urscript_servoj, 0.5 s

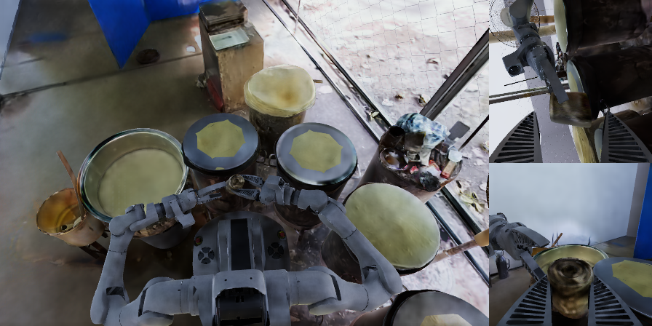R joints -96 -60 11 -138 63 -30 29, 444 -8 507, 42 89 -20, 90 -43 0, 59. L joints 96 48 -18 -121 23 -56 -34, 422 62 503, 39 -90 -19, 11 25 -96, 105. Camera -132 -21 1504, 56 -2 -83, -6 -100 -2
servoj([-1.6683, -1.0522, 0.1882, -2.4168, 1.0912, -0.5309, 0.4983]) # right
rq_move(129) # right
servoj([1.6722, 0.8394, -0.3176, -2.1159, 0.3999, -0.9738, -0.5899]) # left
rq_move(32) # left

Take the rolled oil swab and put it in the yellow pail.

rq_move(155) # right
servoj([1.5500, 0.8163, -0.1309, -2.1626, 0.5055, -0.8400, -0.5744]) # left
rq_move(45) # left
